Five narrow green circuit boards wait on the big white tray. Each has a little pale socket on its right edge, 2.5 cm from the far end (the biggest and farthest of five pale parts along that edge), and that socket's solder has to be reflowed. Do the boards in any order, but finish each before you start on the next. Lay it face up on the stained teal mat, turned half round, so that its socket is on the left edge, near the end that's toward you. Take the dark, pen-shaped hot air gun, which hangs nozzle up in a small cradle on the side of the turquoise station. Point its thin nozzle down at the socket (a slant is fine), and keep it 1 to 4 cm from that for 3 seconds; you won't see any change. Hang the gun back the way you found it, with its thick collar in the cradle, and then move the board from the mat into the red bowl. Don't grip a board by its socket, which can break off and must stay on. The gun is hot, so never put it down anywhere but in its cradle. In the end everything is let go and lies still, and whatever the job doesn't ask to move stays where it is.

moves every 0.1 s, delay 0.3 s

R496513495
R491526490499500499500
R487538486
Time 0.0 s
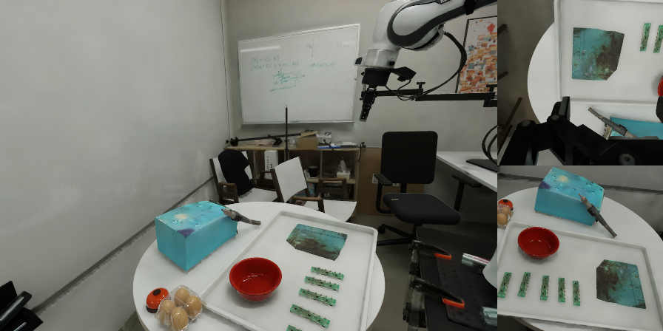C516 R597526459484598509454501411087e684455359

R483543484500500498500
R481545483
R481544483500501499500
R482543484500501499500
R482543484499501499500
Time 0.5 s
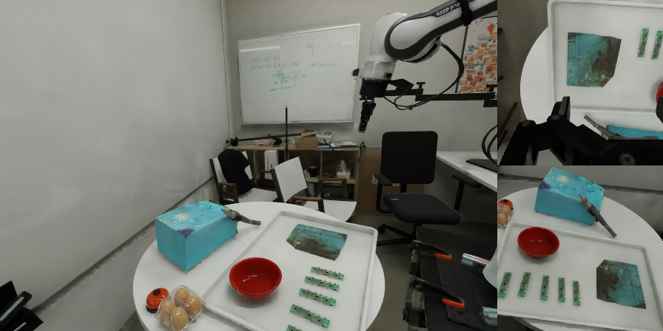C516 R594536455486599508455501411087e682455360

R482543484
R481543484499501499500
R481543483499501499491
R480544483499501499491
R480544483499501499486
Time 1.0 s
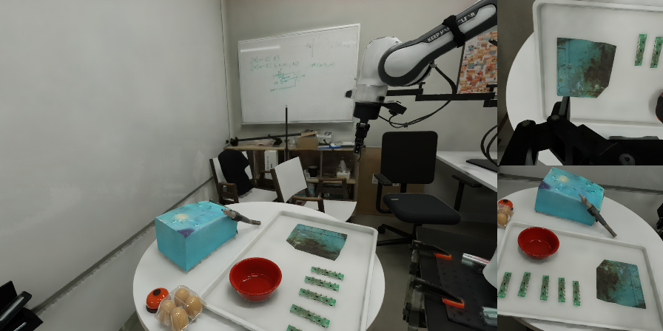C516 R589553449489599507455501410087e678453363

R480544483499502499493
R481544483499502499487
R481544483498502500492
R480545483498501500487
R480545484499501499493
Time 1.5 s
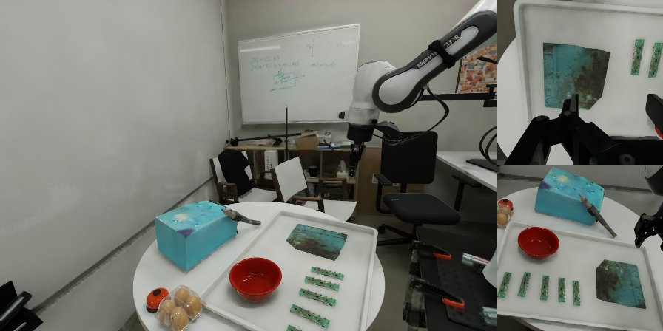C516 R583569442492599506456501410070e669452369

R480545484499501499487
R480545483499502499493
R480546483498502499487
R481546483498502499493
R481546484499501499493
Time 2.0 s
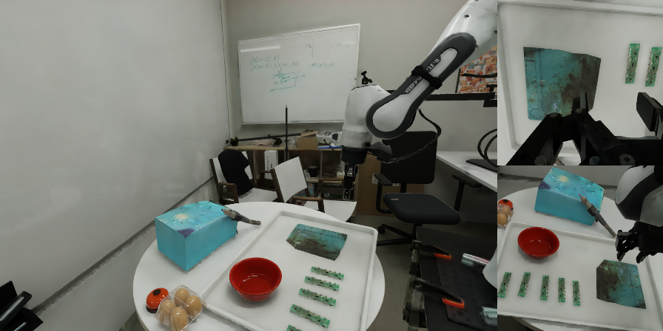C516 R578586436494600504456501410051e657452375

R480546485499501499500
R479546485
R478546485499502499500
R477546486499502498500
R476547486
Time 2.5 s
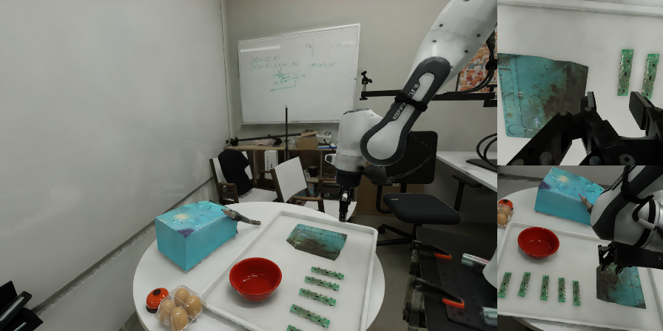C516 R573602429496600503457500410041e642454382

R476545487499502499500
R478541489499502499500
R481535492
R484524496
R486519497
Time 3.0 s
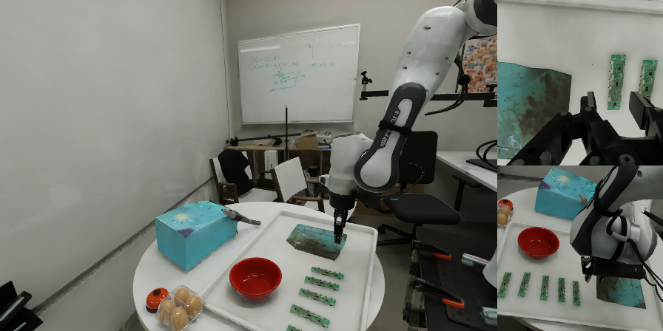C516 R568618423499600501457500410040e627461387

R487515496499502500500
R487514496
R487512496
R488512496
R489511496
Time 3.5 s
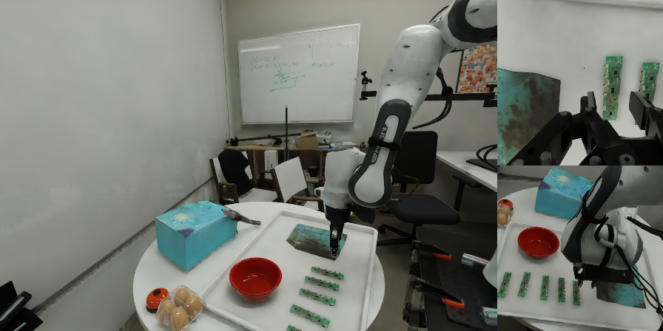C516 R565627420500600500457500410040e617466390

R490511496
R490511496
R491508497
R491506499
R492503499
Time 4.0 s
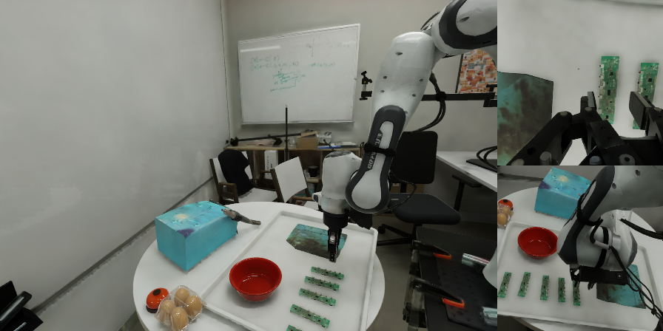C516 R564630419501600500457500410040e614469391

R492502500
R493501500
R493501499
R494501499
R496501499
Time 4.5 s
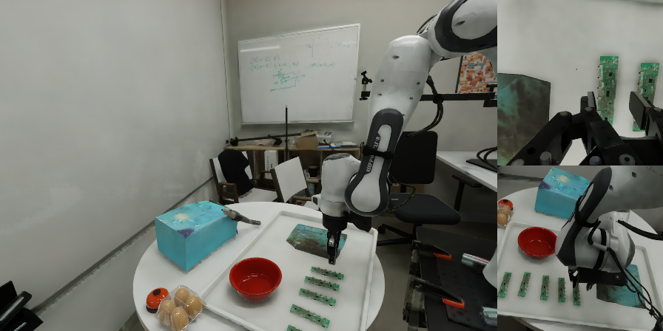C516 R563632419501600500457500410040e613470391

R498501500
hold
hold
hold
hold
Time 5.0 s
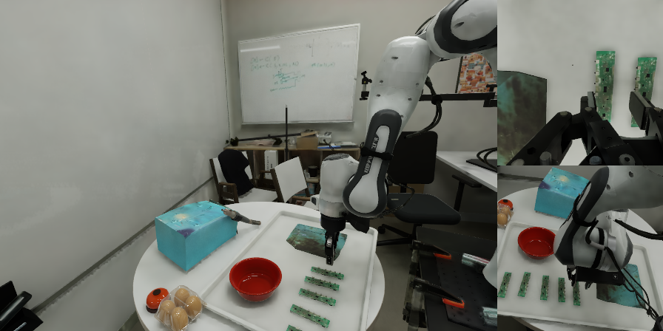C516 R561632418500600500455500411040e612471391

R499510501
R497519502
R496525502
R496522502
R497521502
R497517502
R498515502
R499513501
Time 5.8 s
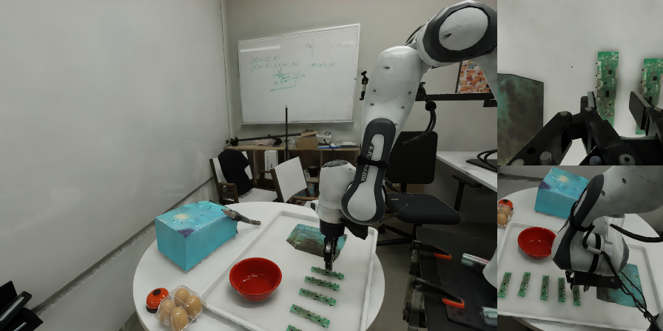C516 R561638419500600500455500411040e608475393

R499511501
R499511501
R499509502
R499508502
R500507502
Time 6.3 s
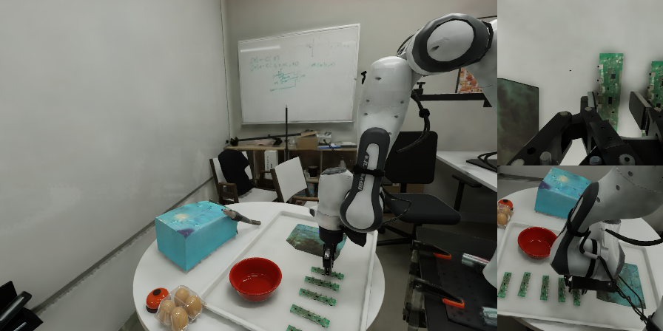C516 R560643419500600500455500411040e604479395

R500504501
R500503501
hold
hold
hold
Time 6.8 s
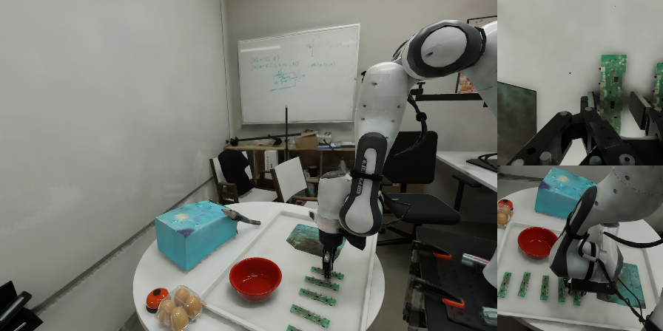C516 R560645419500600500455500411040e603481396

hold
hold
hold
hold
hold
hold
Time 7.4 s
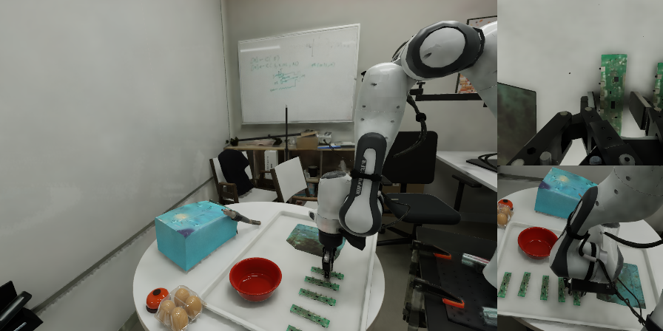C516 R560646419500600500454500411040e603481396

hold
R500499500500499500460
R500499500500499500460
R500499500500499500463
R500499500500500499473
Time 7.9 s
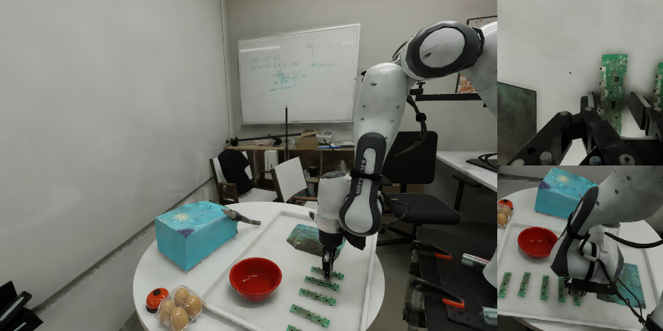C516 R560646419500600500455500411039e603481396

R500498501500500499475
R500497501500500499475
R501487500500500499475
R502478500
R502468500
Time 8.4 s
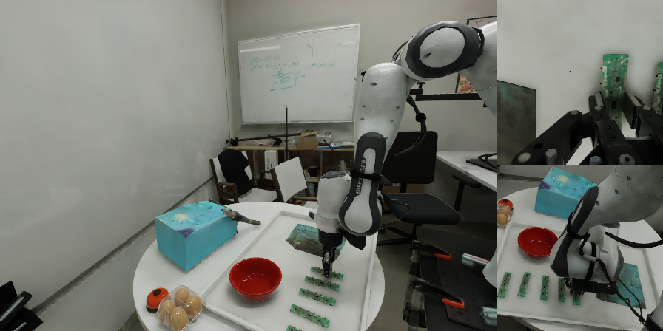C516 R560645419499600500456500410025e603481396

R504461499
R507466498500524499490
R510474497500547498490
R511483495499566498490
R509489492499574498490
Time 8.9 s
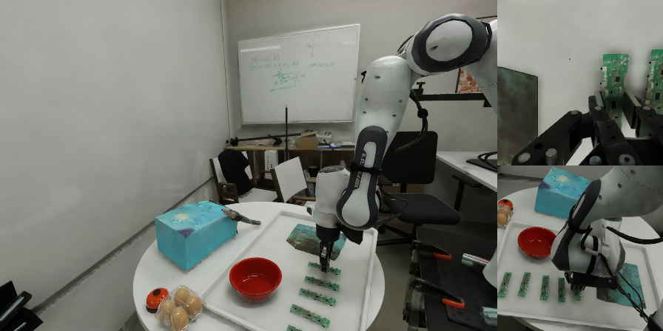C516 R558640420499600500454499411025e605478395

R507492492499578498490
R507492494499579498490
R505493495499580499490
R503493496499581499490
R502495497499581499490
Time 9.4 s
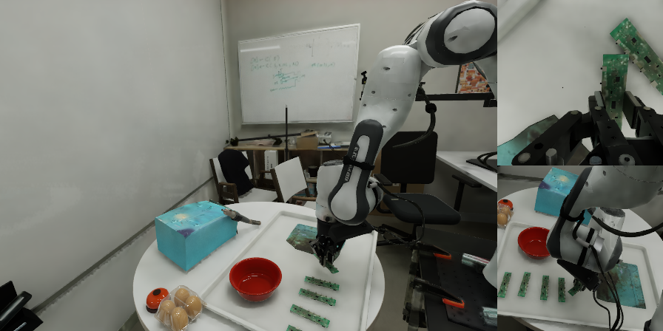C516 R559637420499600500401499485025e605475386

R501496497499581499490
R501498510499565499490
R502500522499548499490
R504501533499537499490
R505501539499532499490
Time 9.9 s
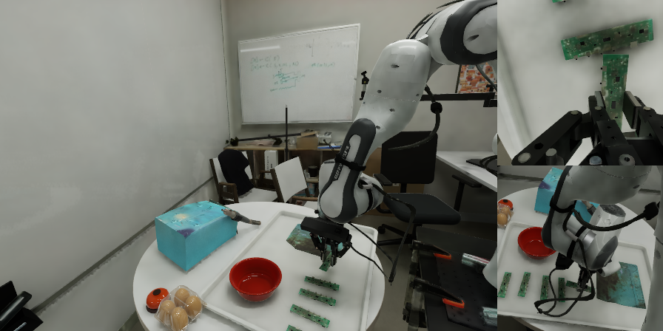C516 R560635420499600500427499569025e603475378

R504501540499530500490
R503502539498530500490
R503502538498529500490
R503502539498529500490
R502502539498529500490
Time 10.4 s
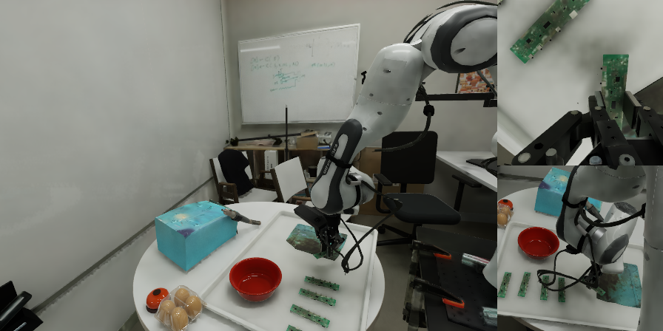C516 R563635433499600501465498594025e601478379

R502502539498529500490
R501502539499528500490
R501502539499528500490
R501502539499528500490
R501502539498529500490
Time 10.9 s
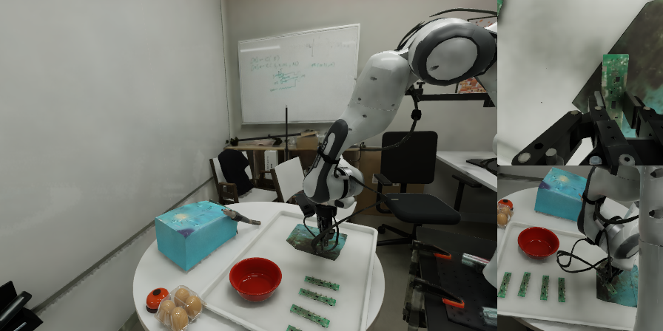C516 R565635448499600501499499600025e598481384

R501505538498528500490
R500506535498526500490
R499507528499521500490
R498511520499515500490
R497513512499511500490
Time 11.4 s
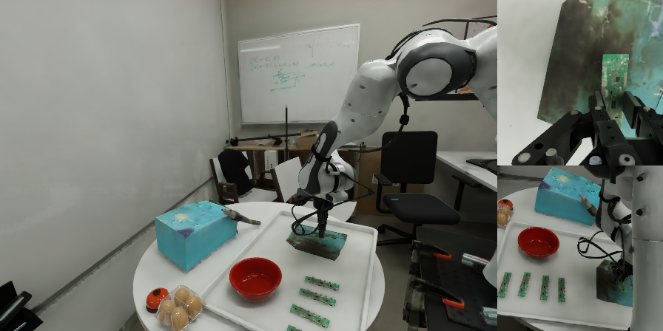C516 R567636462499600501531499595025e596486388

R497514508499509500490
R496513506499507500490
R496511503498506500490
R495510501498504501490
R494510500498504501490
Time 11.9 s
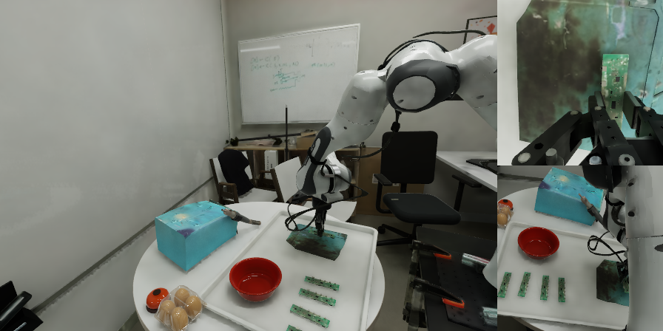C516 R569640469500600502545499589025e593492391

R494510500498503501490
R495508500499503501490
R495505500499503501490
R495502500499503501490
R495500501499503502490
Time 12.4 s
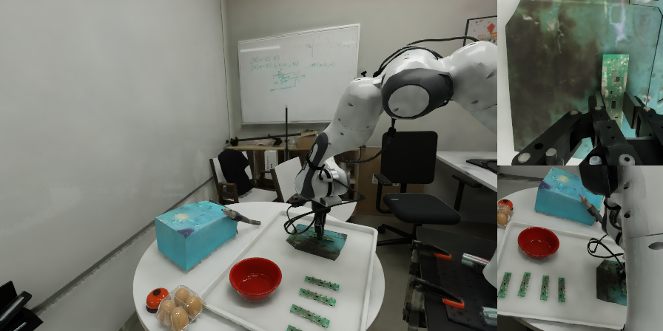C516 R569644470501600501546499589025e591495393

R495499501499503502490
R495499500499503502490
R496499500
R497499499
R498499498
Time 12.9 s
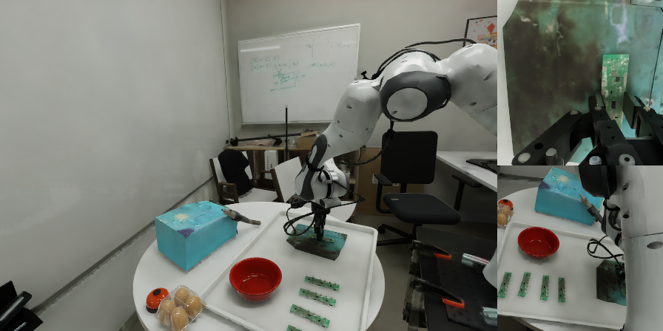C516 R568645470501600501547499588025e591496393

R499499498
hold
hold
hold
hold
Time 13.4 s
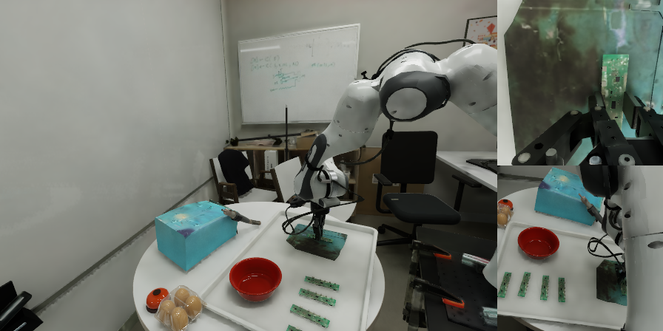C516 R567645470500600500549500587025e591496394

R500499500500500500535
R500499500500500500535
R500499500500500500535
R500499500500500500526
R501497500500500500516
R501495500500500500506
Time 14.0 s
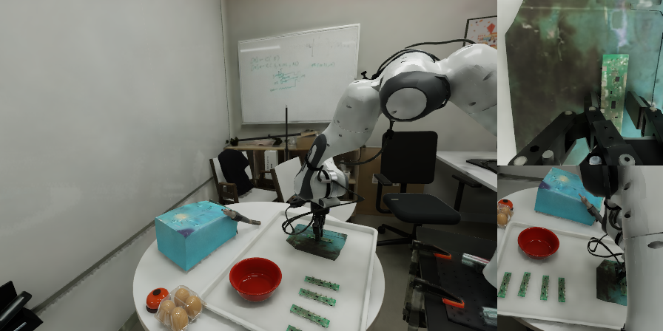C516 R567645470500600500549500587044e591496394

R501485500
R501474500
R502466499
R504461497
R506470494500475498500
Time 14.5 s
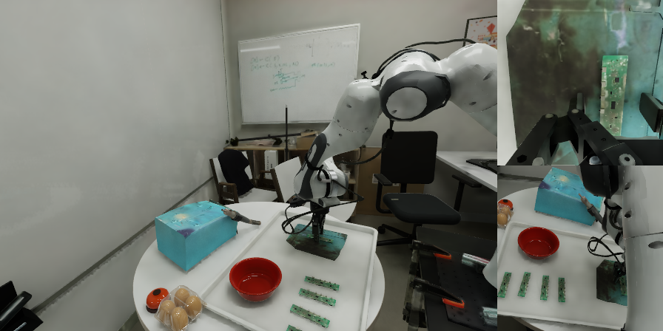C516 R567644470499600500549500587060e592495393

R508480492500451498500
R509490492500433498500
R509495493500425498500
R508497496501421499500
R507497497502419500500
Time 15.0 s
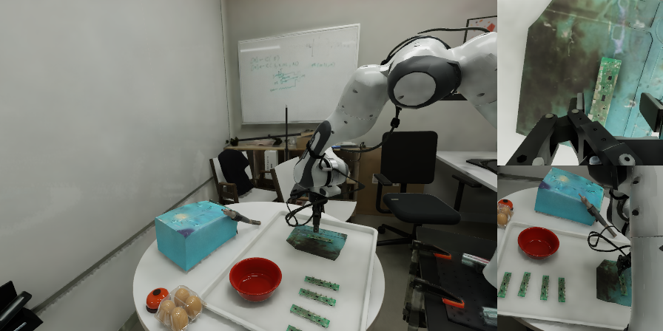C516 R565634471499600500524501597060e595489393

R506496497501418501500
R506496496501418501500
R506496496501418500500
R506496496502418500500
R505497495502418500500
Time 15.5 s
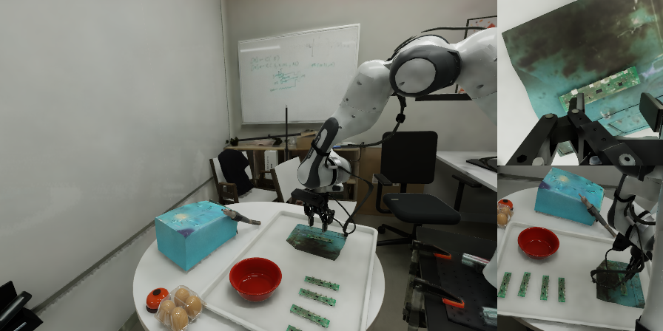C516 R566634471500600499432501573060e601486399

R505498494501418500500
R506499494501417500500
R506499495501417500500
R506499495501418501500
R506500494501418501500
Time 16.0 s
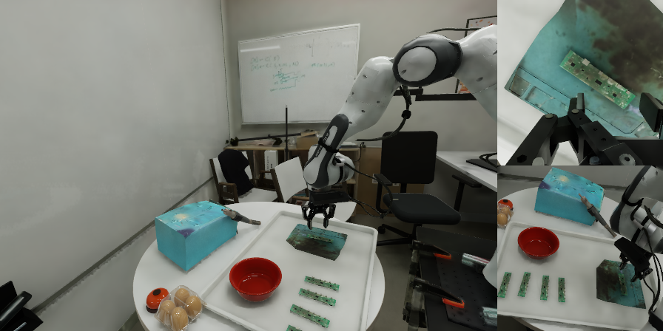C516 R565634471500600499402500479060e608483407

R492496497503436503500
R479492500505454505500
R467489502505467507500
R460488504506473508500
R458489507506475508500
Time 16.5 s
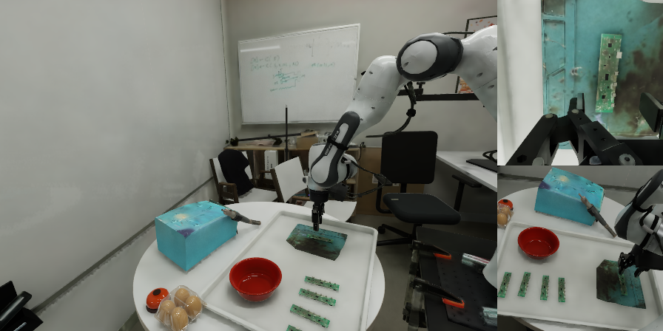C516 R565633472498600499459498409060e615481414

R459490509506476508500
R459492510505477508500
R458494511505478508500
R457497512505478508500
R456500512505478508500
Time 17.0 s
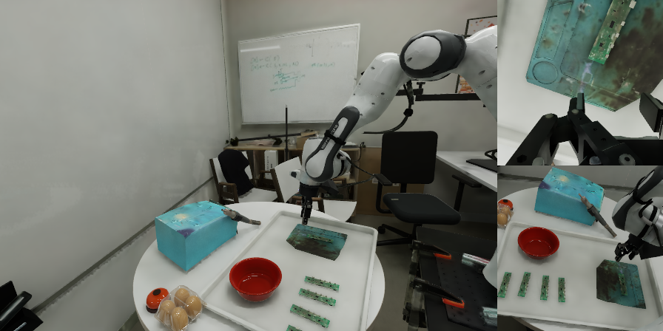C516 R550626474487599503489501401060e617481416

R455502511505478508500
R454503511506478508500
R453503511506478509500
R452503510505478509500
R451503511505478509500
